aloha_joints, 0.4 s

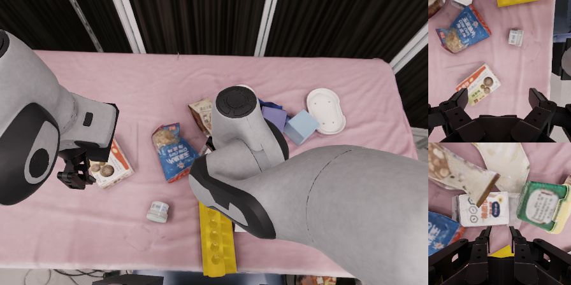R joints 33 5 -4 -144 -3 149 8, 408 -26 102, 1 -2 -100, -37 -93 2, 24. L joints 1 -41 -1 -155 0 113 45, 327 253 296, -1 1 -100, -100 1 1, 85. Camera 164 4 845, 36 2 -93, 7 -100 1
[0.012, -0.713, -0.013, -2.697, 0.009, 1.976, 0.794, 1.00, 0.573, 0.089, -0.061, -2.516, -0.045, 2.607, 0.139, 0.29]

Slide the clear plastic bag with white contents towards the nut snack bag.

[0.012, -0.713, -0.013, -2.697, 0.009, 1.976, 0.794, 1.00, 0.566, 0.208, -0.033, -2.464, 0.009, 2.664, 0.067, 0.28]
